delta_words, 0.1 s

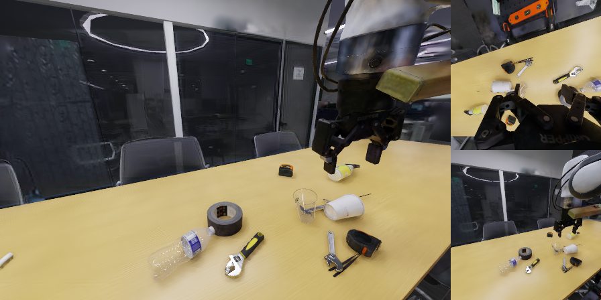R 238 132 293, 13 98 12, -98 14 -15, 84. Camera 441, -1 30 95, 100 2 0

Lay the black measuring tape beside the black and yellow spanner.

R right 21 down 11 away 13 tipnear 1 cw 4
